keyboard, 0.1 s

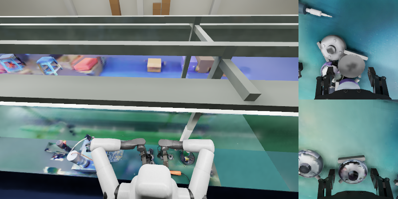R 113 1187 361, 0 100 -4, -98 0 -18, 64. L -38 1163 324, 18 97 -14, -98 16 -14, 64. Camera 1203, -1 72 69, 100 1 0

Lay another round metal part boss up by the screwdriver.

L> f3
